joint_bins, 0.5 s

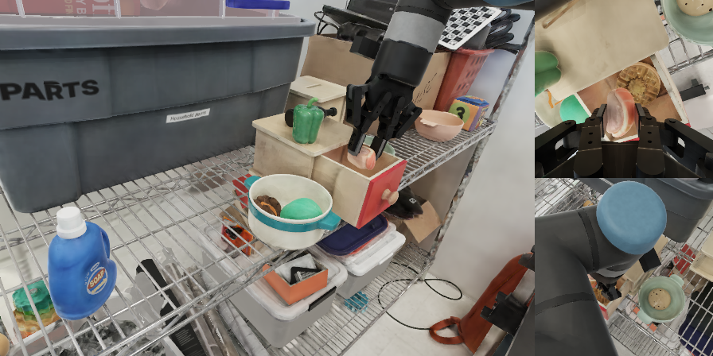R joints -207 -57 95 -118 -75 -4, 624 -95 120, -2 30 -95, -42 -87 -27, 30. Camera 360 371 346, 62 -60 -51, -65 -75 9

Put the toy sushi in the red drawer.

131 135 134 114 128 131 0
